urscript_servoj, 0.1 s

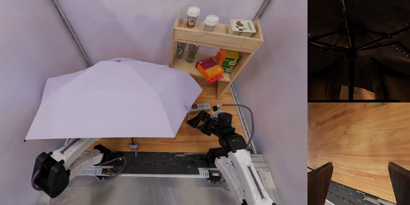R joints 8 28 26 -37 -20 39, 178 -205 124, 67 43 -61, -10 -76 -65, 90. L joints -27 56 30 50 -21 -11, 334 200 347, 92 -6 38, -19 -92 34, 41. Camera -114 13 855, 51 2 -86, 2 -100 -1
servoj([0.1400, 0.4895, 0.4485, -0.6486, -0.3497, 0.6761]) # right
rq_move(0) # right
servoj([-0.4689, 0.9718, 0.5284, 0.8726, -0.3725, -0.1972]) # left
rq_move(138) # left

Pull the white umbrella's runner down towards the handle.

servoj([-0.4123, 0.9708, 0.5304, 0.8402, -0.2966, -0.2593]) # left
rq_move(137) # left
